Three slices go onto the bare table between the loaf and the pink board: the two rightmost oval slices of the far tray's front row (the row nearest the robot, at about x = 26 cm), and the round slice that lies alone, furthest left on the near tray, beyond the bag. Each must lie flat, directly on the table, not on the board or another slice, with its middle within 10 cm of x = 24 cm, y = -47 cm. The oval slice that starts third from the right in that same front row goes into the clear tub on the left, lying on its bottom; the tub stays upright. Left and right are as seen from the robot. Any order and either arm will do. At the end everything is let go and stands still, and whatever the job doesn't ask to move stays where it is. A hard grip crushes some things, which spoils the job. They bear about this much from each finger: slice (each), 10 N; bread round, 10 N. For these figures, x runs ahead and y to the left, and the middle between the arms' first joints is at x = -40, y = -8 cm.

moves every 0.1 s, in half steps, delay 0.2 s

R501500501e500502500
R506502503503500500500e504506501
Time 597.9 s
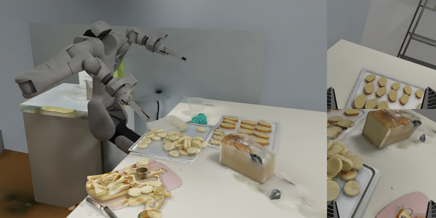C520 R480651629571566474497466406118e355616616 L528608770588533466477468408119e399626833

R512504508507502498500e510514501
R520504511511502497500e514520502
R529502513515502495500e520526502
R536502517518502495500e526530502
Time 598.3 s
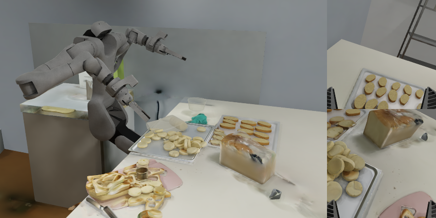C520 R481653630571567476497470405118e357618616 L528608770588533466477468408119e399626833

R542500523521502495500e534534499
R549498524522502494500e541538500
R556494528524500492500e545540501
R562492536525500493500e552538499
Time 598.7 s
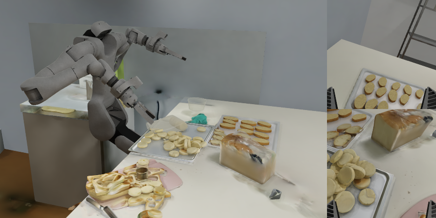C520 R488655635572568486496484401118e363624616 L528608770588533466477468408119e399626833

R567490546528498493500e562536498
R572484545525496493500e568534497
R574484555527494495500e575530496
R577478558525494496500e582524494
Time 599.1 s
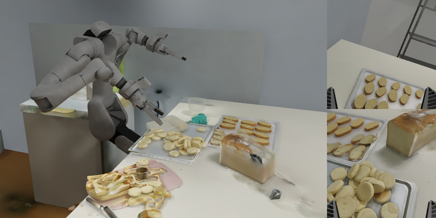C520 R499657645573568500498503400118e374631615 L528608770588533466477468408119e399626833

R576474562525492496500e586518493
R576470562521490498500e589510492
R572472570520488499500e593502491
R573468565517490499500e594494489
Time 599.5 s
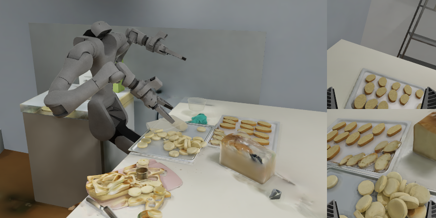C520 R512657660571568518504521402118e390635615 L528608770588533466477468408119e399626833

R566470567514488502500e594486489
R560470564510488504500e594476489
R559472554507488504500e590468488
R553474546503490506500e584462488
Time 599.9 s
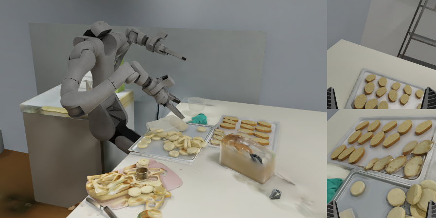C520 R523655675566569531512532406118e407634613 L528608770588533466477468408119e399626833

R547478541500492506500e582456488
R544482530497494506500e575450490
R540486518496494507500e569446490
R539488508493496507500e563442491
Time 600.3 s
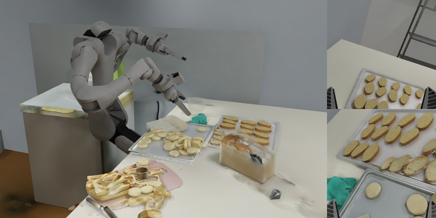C520 R530655685558573536516533407118e422626611 L528608770588533466477468408119e399626833

R537488501490498507500e558440491
R534488493489500506500e549440491
R533488482490502505500e541442491
R529490475490502505500e532446492
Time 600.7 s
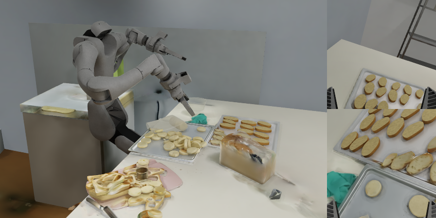C520 R535657686551579533516529406118e432616610 L528608770588533466477468408119e399626833

R526492475490504505500e528450493
R523490475492504503500e524454495
R522488474490504502500e518460495
R516490477493504502500e514468497
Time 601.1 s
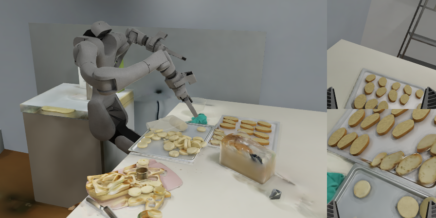C520 R538659681548584527513523404118e438607608 L528608770588533466477468408119e399626833

R512492484e508476497
R508494488497502500500e504486498
R505494494e503492500
R503498497
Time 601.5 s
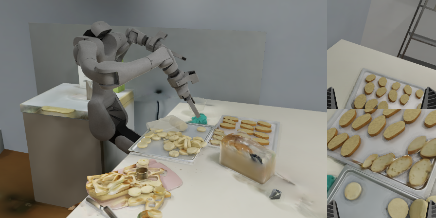C520 R540658678547585523512520403118e440603608 L528608770588533466477468408119e399626833

hold
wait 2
R502504507e506500503
R504514528503498506500e520500513
R509530555506496511500e542498528
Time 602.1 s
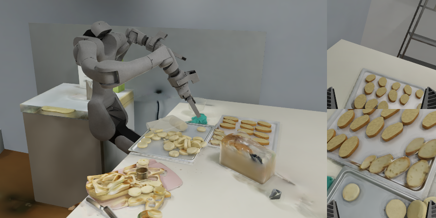C520 R541658678547585522511519403118e442602609 L528608770588533466477468408119e399626833

R512544582505494515500e560496544
R512554599502492518500e573490560
R514560606501492520500e579484573
R515562601496494519500e580480585
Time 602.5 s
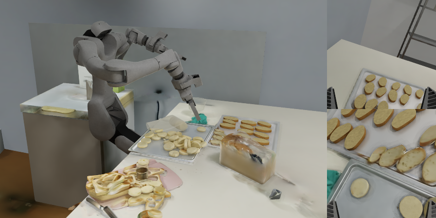C520 R542670693535590526512523403118e453601619 L528608770588533466477468408119e399626833

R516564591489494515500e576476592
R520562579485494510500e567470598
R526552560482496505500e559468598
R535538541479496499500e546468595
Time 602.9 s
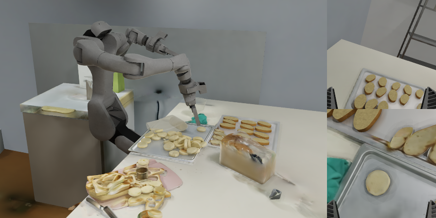C520 R544684707524595520512517402118e464597633 L528608770588533466477468408119e399626833

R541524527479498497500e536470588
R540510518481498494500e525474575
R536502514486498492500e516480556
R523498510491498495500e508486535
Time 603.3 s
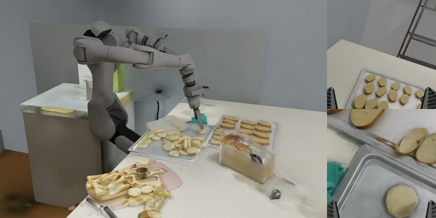C520 R550691711525597505513502401118e472592648 L528608770588533466477468408119e399626833

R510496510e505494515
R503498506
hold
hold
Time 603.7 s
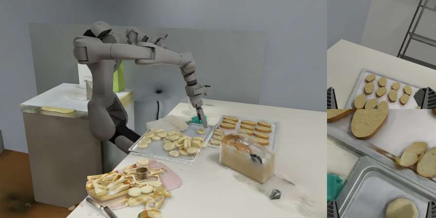C520 R554691712527596502513498401118e474590654 L528608770588533466477468408119e399626833

R497500503
R497500503
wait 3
R497500486500506500500e498484485
R488502454500518500500e496456458
R491500437500522497500e491446451
R503492459500512497500e495466470
R507490487
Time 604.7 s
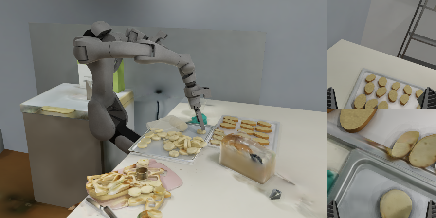C520 R550693705526596499505498400118e473586650 L528608770588533466477468408119e399626833

R506496497
hold
hold
hold
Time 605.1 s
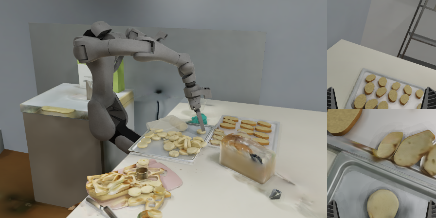C520 R551692704527596499503498400118e473583647 L528608770588533466477468408119e399626833

hold
R500502500500500500460
R500504500500500500460
R500506497500500500462
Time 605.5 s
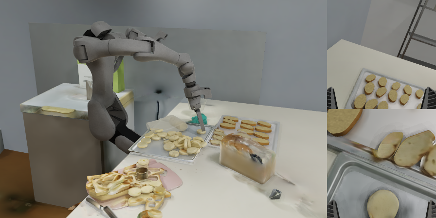C520 R551692704527596499503498400099e473583648 L528608770588533466477468408119e399626833

R501508499500500500487
R501510499500500500494
R500510497
R500510497
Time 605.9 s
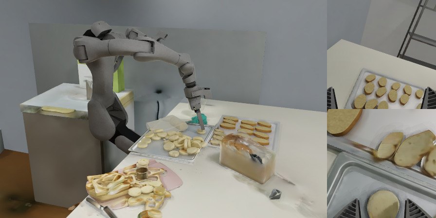C520 R551692704527596500503499400060e473583648 L528608770588533466477468408119e399626833

R500508497
R500510497
R503510497
R501510499
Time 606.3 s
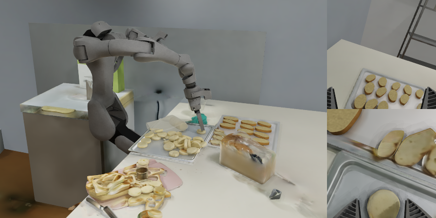C520 R551693704526596500503499400060e473584648 L528608770588533466477468408119e399626833

R501508499
R501508499
R503510497
R503510497
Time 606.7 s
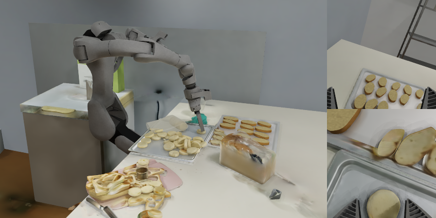C520 R551694704526596500503499400060e473585648 L528608770588533466477468408119e399626833

R503510497
R503508497
R503508497
R503510497
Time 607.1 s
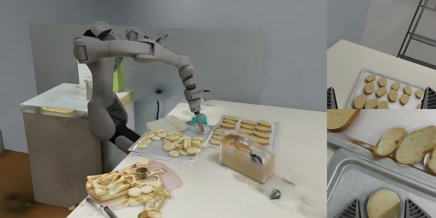C520 R551695704526596500503499400060e473585648 L528608770588533466477468408119e399626833

R503510497
R501508499
R501506499
R503508497
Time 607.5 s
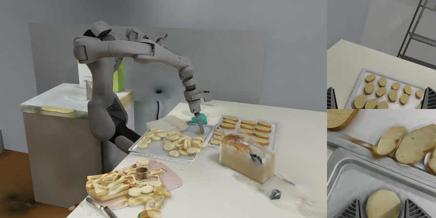C520 R551696704526596500503499400060e473586648 L528608770588533466477468408119e399626833

R501508499
R501508499
R503506497
R503506497
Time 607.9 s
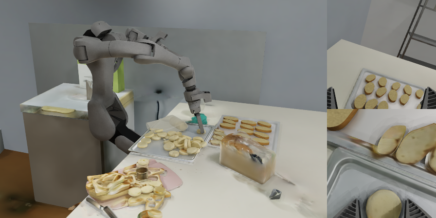C520 R551697704526596500503499400060e473586648 L528608770588533466477468408119e399626833

R503508497
R503508497
R503506497
R501506499
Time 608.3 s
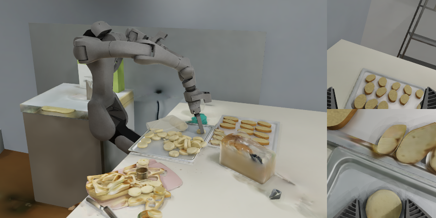C520 R551698704526596500503499400060e473587649 L528608770588533466477468408119e399626833

R501508499
R501508499
R501506499
R503506497
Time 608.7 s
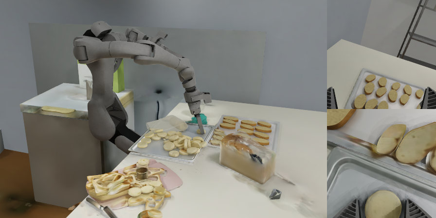C520 R551699704526596500503499400060e473587649 L528608770588533466477468408119e399626833

R501506499
R501506499
R500500500
hold
R500498500
R499496499
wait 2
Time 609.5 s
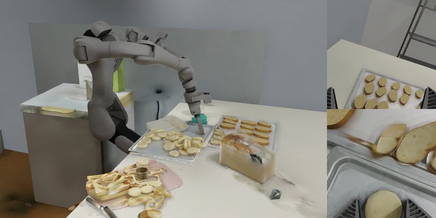C520 R551699704527596500504499400061e473587649 L528608770588533466477468408119e399626833

hold
hold
R501498499500500500482
R503498500500500500482
